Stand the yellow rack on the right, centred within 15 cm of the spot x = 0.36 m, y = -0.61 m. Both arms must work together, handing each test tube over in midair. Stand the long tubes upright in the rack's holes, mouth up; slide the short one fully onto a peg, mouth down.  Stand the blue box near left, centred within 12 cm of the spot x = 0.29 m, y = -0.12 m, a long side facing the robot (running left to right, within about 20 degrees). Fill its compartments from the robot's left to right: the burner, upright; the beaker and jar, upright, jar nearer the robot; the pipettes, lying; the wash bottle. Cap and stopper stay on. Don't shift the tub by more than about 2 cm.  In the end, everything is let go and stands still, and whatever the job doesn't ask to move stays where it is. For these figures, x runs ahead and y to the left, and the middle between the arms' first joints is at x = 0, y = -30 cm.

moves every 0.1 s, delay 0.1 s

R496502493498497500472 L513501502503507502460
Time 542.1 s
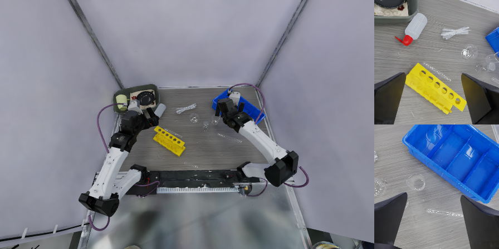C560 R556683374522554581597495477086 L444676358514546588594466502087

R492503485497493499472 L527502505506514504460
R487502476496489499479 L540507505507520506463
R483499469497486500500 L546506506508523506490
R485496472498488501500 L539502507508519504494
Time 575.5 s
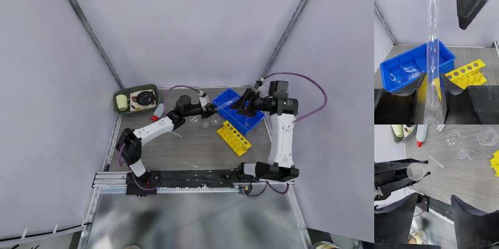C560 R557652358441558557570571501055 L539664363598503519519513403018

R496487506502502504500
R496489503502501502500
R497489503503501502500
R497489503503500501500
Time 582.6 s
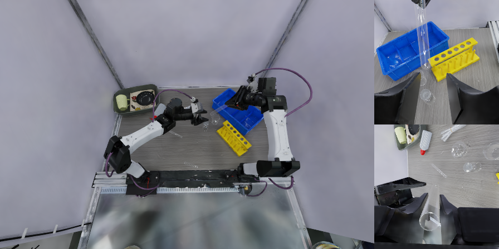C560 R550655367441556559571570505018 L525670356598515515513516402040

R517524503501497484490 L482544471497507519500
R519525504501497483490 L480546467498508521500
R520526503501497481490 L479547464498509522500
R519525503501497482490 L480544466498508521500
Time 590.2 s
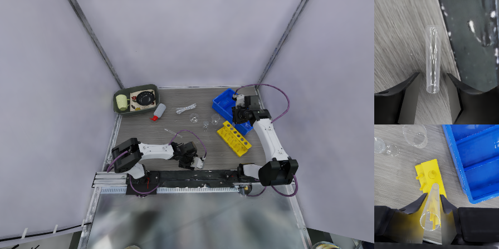C560 R567694365480580556594500533018 L498741308540591486469499405040

R500506499
R501506499
R500505499
R500504498
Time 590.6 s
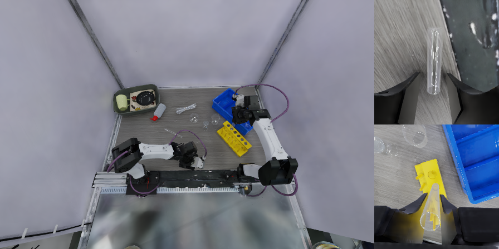C560 R567695365480581556595501532018 L498741308541590487470500405040

R500502498
R500501498
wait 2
R501506504505500501490
R502511510511500502490
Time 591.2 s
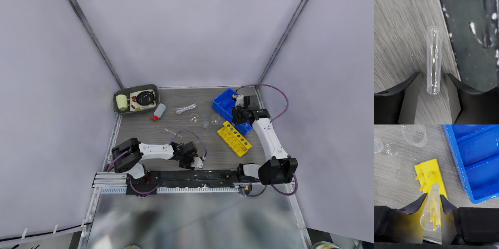C560 R567696365480581555595501532018 L498741308541590487470500405040

R503519507511500503490
R503514507511500502490
R502507508510500502490
R501503509509500502490
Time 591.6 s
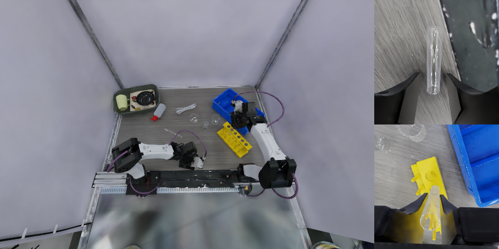C560 R567706363480581556595501532019 L498741308541590487470500405040

R501501509508500502490
R501499508508500502490
R501498508507500502490
R501497507506500502490
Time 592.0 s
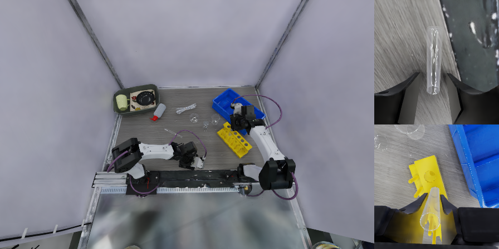C560 R567710362480580557595501532019 L498741308541590487470500405040

R501499506505500502490
R502501505504500502490
R502502504503499502490
R501502503
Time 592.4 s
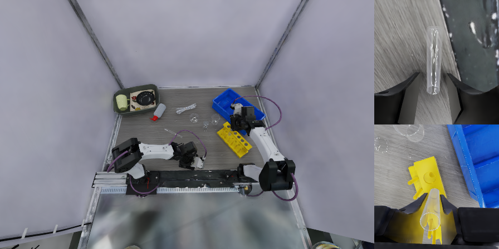C560 R567710363480578559595501531019 L498741308541590487470500405040

R501502503
R501501503
R501501503
R501501503
R501501503
R501501503
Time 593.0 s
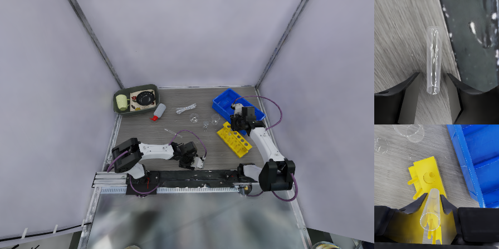C560 R568710363479578559595501531019 L498741308541590487470500405040

R500501503
R500501503
R500501503502499500528 L500500500500500500460
R500501503502499500528 L500500500500500500461
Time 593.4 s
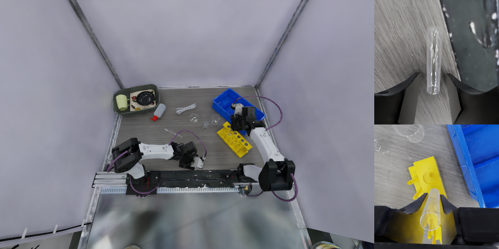C560 R568710363479578559595502531019 L498741308541590487470500405033

R500501503502499500526 L500500500500500500474
R500496505 L500500500500500500481
R500494506503499500500 L500500500500500500481
R500495504 L500500500500500500481
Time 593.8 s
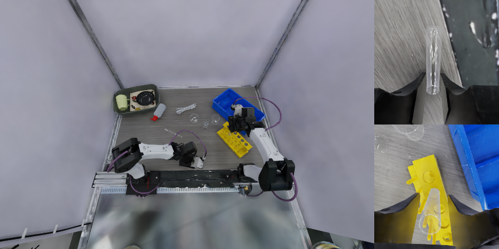C560 R568712362479578559595502531045 L498741308541590487470500405020

R500496503
R499481490500499503500 L501485500499502498490
R499466477499498505500 L503471501498503496490
R494459465500497510500 L504461510499502490490
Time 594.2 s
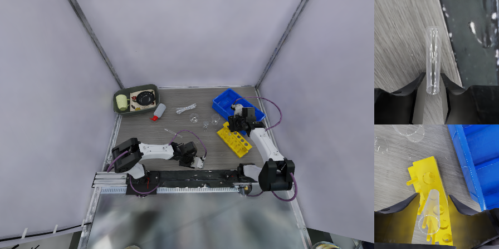C560 R568711362478578559595502532045 L497741307540591486469499405020

R489456458502496513500 L508452520500500484490
R484466452501495516500 L512447529501498478490
R485482461497495512500 L513458522501499482490
R484487460496496514500 L516461520501500481490
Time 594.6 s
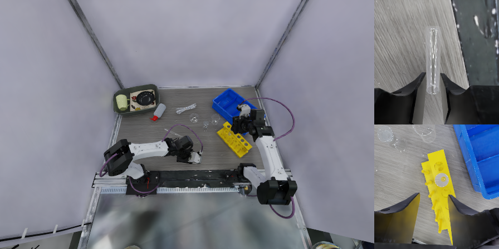C560 R567698353469570564593510534045 L496733313548587488473501404020

R482488458496496516500 L518461521502500480490
R481484452498497518500 L519456527502498477490
R480482450499502520500 L524448534504496473490
R478485451498505521500 L529444535506496470490
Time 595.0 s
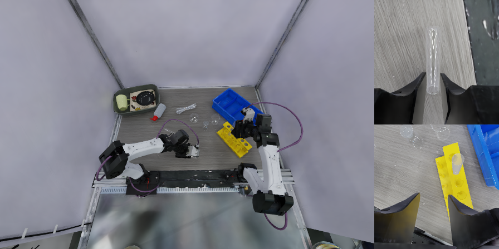C560 R565692344460564566591519537045 L496727319558581489478503402020

R480493458495507520500 L530446530506498472490
R470499469494505521500 L533444529507498472490
R459504478494502523500 L533443527506497472490
R451502484496500523500 L535440529506496471490
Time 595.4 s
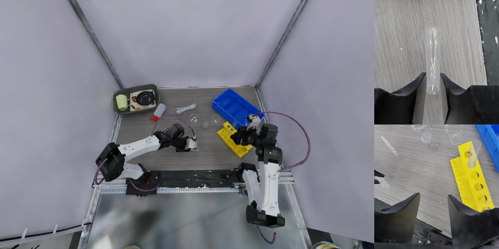C560 R559686334454553571589532534045 L500720327571570495485508402020

R452495493500502522500 L535439528507495471490
R459489504502506520500 L534440525507496471490
R466488512503509519500 L532443521507496473490
R474487516503511517500 L528448518506497475490
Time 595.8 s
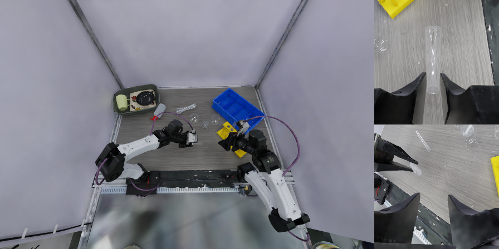C560 R542687327436544563576548544045 L506712333583556501492512401020

R480489516503511515500 L522457513505498480490
R484491514504509513500 L518465509504499484490
R486494511503506511500 L514472505503500487490
R489496509503505509500 L512477504503501489490
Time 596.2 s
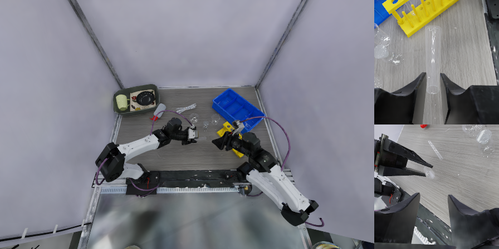C560 R534686328433535565571555543045 L511705336589545505498516401020

R491495507502504508500 L510480502503501491490
R491496505502503507500 L509483502502501492490
R491497504502503506500 L509484501502501493490
R491499504501502506500 L509485501502501493490
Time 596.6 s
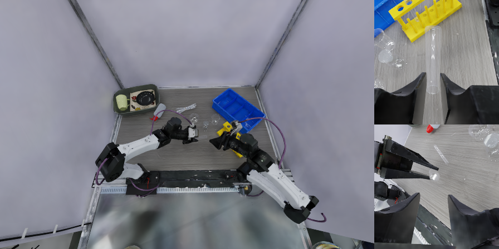C560 R531686329431530565567559544045 L513703337591541506499516401020

R491499504501502505500 L509486501502501493490
R495499505501503504500 L508487501502502493490
R497499505500503503500 L507488500502502494490
R499501505500504502500 L507488500502502495490
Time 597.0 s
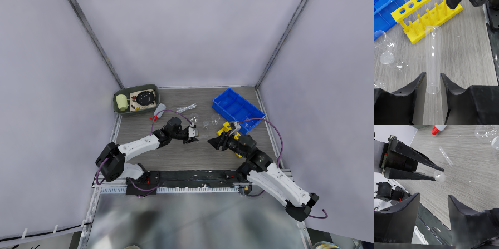C560 R529685329428527565564561546045 L513702337592540506500516401020

R500502505499504501500 L506488500502502495490
R501503504499504501500 L506489500502501495490
R501503504499503500500 L505491500501501496490
R501503503 L503494500
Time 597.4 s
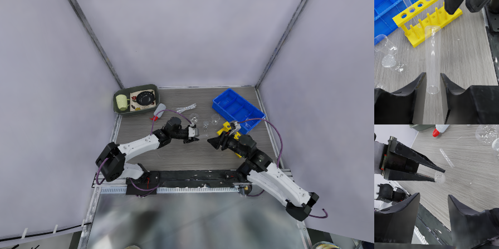C560 R529685329429526566564562546045 L515700337593537506499517402020

R500502502 L501497500
hold
hold
hold
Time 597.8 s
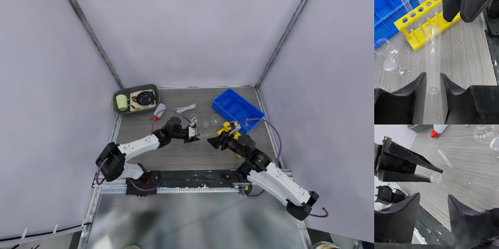C560 R529685330430526567565562544045 L515699337594535505499518402020

hold
hold
R494499508502500502500
R489498514503500503500
R486497518503501503500
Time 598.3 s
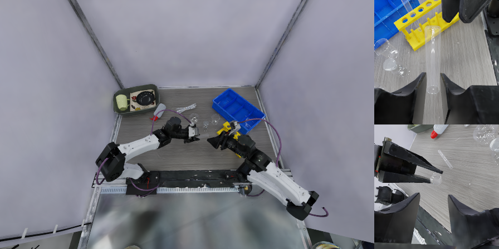C560 R528686331430526567565562544045 L515699337594535505499518402020

R488494515504500503500
R490494511503500503500
R494496508503500502500
R494499506
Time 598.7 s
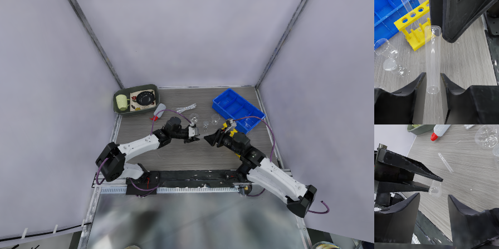C560 R524687335430525567565562544045 L515699337594535505499518402020

R495503506500500500500
R495504506
R496504506499500499500
R496503505
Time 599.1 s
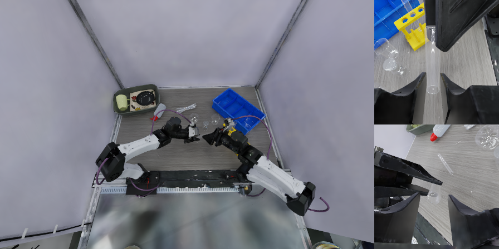C560 R523688336430526567565562544045 L515699337594535505499518402020

R498501503
R499497502
R500496501
R501496500
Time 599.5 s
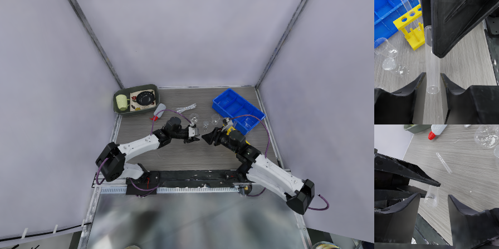C560 R522690337431527567566562543045 L515699337593535505499517401020

R501497500
R501497500
R501497500
R501497500
R500498500
hold
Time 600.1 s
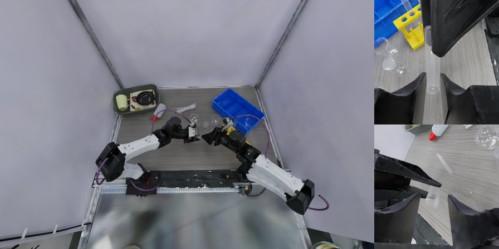C560 R522689337430526567565562544045 L515699337593535505499517401020

hold
R500500499500500500460
R500500499500500500460
R500500499500500500468
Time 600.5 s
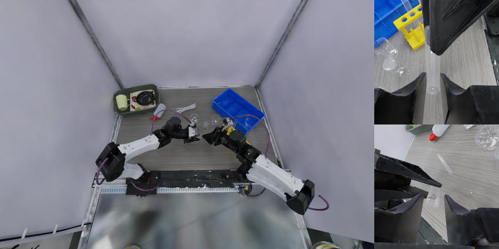C560 R522689337430526567565562544027 L515699337593535505499517402020

R500500500500500500481
R500500500500500500481
R500500500500500500481
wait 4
L500500500500500500521
L500500500500500500521
L500500500500500500520
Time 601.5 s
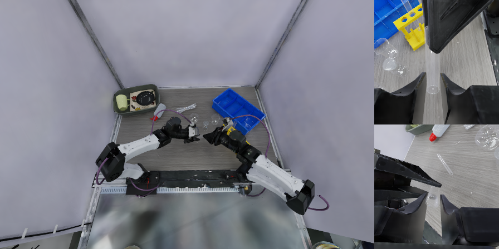C560 R522689337430526567565562544020 L515699337593535505499517402029

hold
hold
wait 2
L485503497500503504500
L470506494500506507500
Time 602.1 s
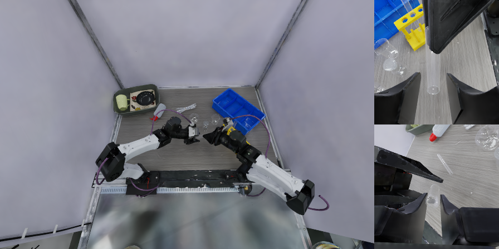C560 R522689337430526567565562544020 L515699337593535505499517402040

L458508489500509510500
L461504487501510508500
R513508496498499494490 L465508491501511510500
R525516492497498489490 L466514498500512512500
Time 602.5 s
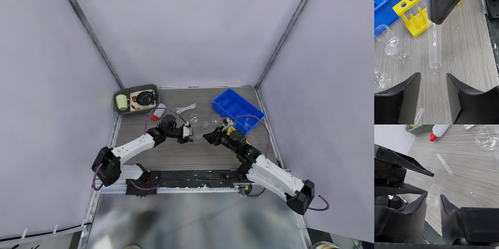C560 R522689337430526567565562544020 L505700338590543504495519402040

R536525487495497484490 L463519506499511514500
R530524487495496485490 L470519502498510512500
R530519486494494482490 L471525502496512514500
R532514487493493479490 L472527503496513516500
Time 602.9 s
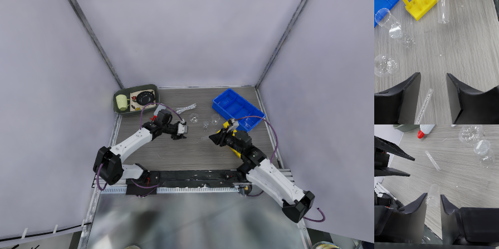C560 R531693337435533569572556541020 L495703344585553502489521403040

R533507489493493479490 L473524507496513515500
R537500491495494479490 L469527509496512516500
R537502489495493478490 L467528508496513518500
R535505488494493479490 L468527507497512517500
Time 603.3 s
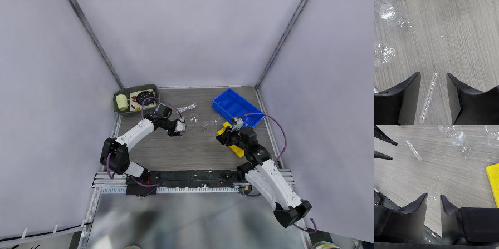C560 R542694337443547568581544538020 L488708350576565495478519404040

R537505488494494478490 L466528509497511519500
R537504488494494478490 L463530508496511520500
R535503489495495479490 L465527508496511519500
R536501491495496479490 L464527510496511519500
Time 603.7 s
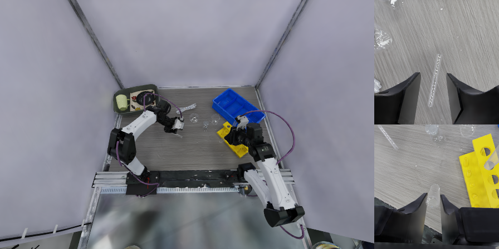C560 R554696337455560566589528535020 L480714358564576490468515407040

R533500493496496481490 L465526507495510519500
R533498495496497482490 L467524505495510518500
R526498495497497485490 L473520500495508515500
R521499494497498488490 L477518497494506512500
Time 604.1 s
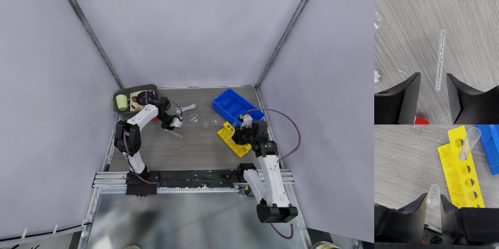C560 R564697337467569565593513534020 L472721365550586488459511410040

R517500494497499490490 L481515496494505509500
R516500495497501492490 L484513497494504507500
R513500496497501493490 L486513497493503506500
R511499496497501494490 L487512495493502506500
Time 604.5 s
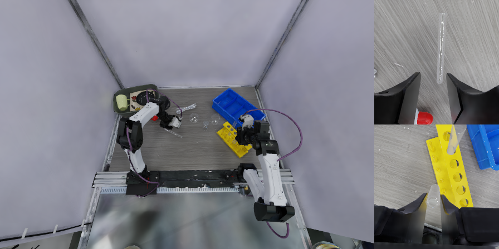C560 R568698337473572564594505534020 L468724368543589486455508411040

R510498496497501495490 L489511494493502505500
R511498496497502496490 L489510493493502505500
R511498496497502496490 L489510493493502505500
R509498496497501496490 L490509492493502504500
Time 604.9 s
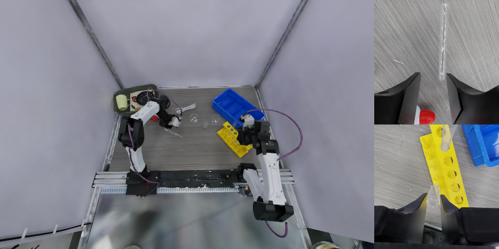C560 R571699337477574563595502532020 L466726371540591486453507412040

R505497496497500497490 L491508489493501504500
R503496496497500498490 L493507487492501503500
R502496496 L494506486493501502500
R502495496 L494506486493501502500
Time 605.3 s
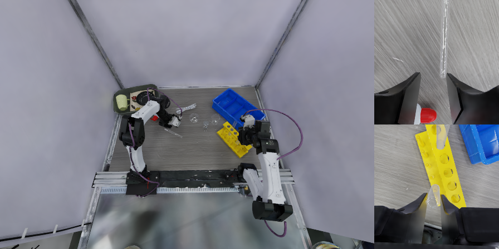C560 R572700337480575563595500531020 L465726372538592486453506412040

R501494496 L495506486493501502500
R501495497 L495506487493501502500
R501498497 L496505489494500501500
R500501498 L497503493496500501500
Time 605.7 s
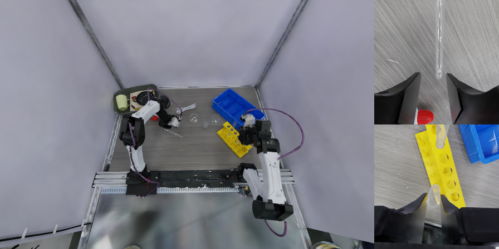C560 R573698337480576562595500531020 L465727370536591482452502412040

L499501496
hold
hold
hold
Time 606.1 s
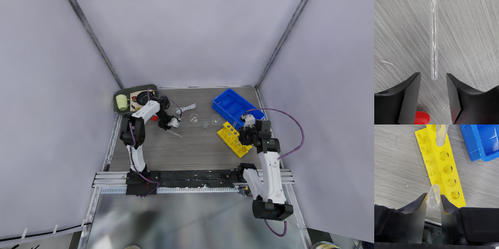C560 R573699336480577561595500531020 L464728369536591479452499412040

hold
R500503501502500500490 L505506503502500499495
R500507501 L509511506504500498495
R500511502 L511522503504500498500
R499516502 L512531499503500499500
R500518505502500500490 L512533497501500499500
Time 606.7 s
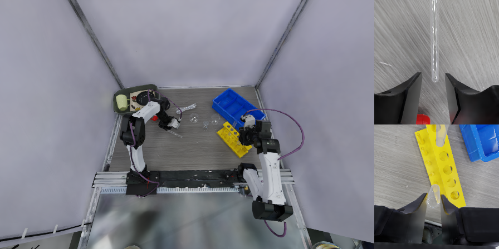C560 R573699336480576561595500531020 L464731368536591480452500412036

R500517508504500500490 L511531498
R501525508505500500490 L507523502501499499500
R500531507504500500490 L505516503
R500530505 L506510504
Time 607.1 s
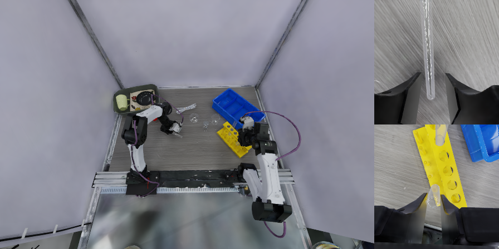C560 R573705336480576562595499531020 L465739366535591478451498413036

R499526504 L505506503
R500521505503500500490 L505505501
R500521504 L505504501
R500520503 L504504501
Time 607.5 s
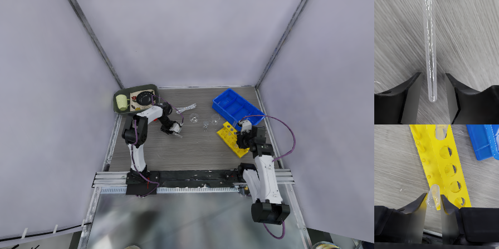C560 R573712336480576562595499531020 L466740367535591479451500413036

R500517503501500500490 L504504500
R499514502 L504504500
R500513501 L504503500
R500515500500500500490 L504502500
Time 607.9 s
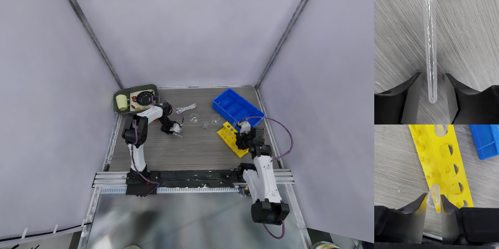C560 R573716336480576562595499531020 L466741367536591480451500413036

R500516499 L503501501
R499514500
R499511500
R500509501
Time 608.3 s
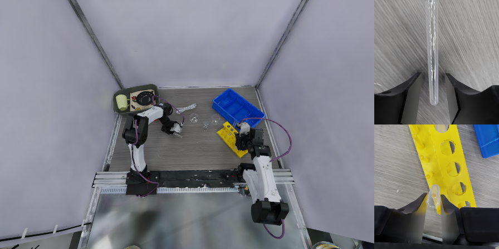C560 R573718336480577561595500531020 L467741367536591480452500412036

R500507501
R500507501
R500508500
R499507500
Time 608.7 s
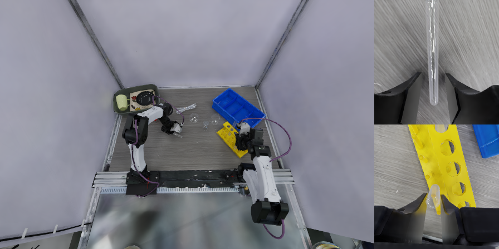C560 R573718336481577561595500531020 L467741367536591480452500412036

R499506500
R499503501
hold
hold
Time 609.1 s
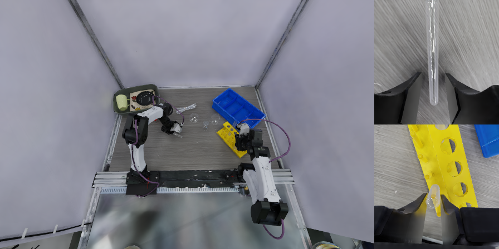C560 R573720336481576561595499531020 L467741367536591480452500412036

hold
hold
hold
hold
R500500499499500501514 L500500499499500500465
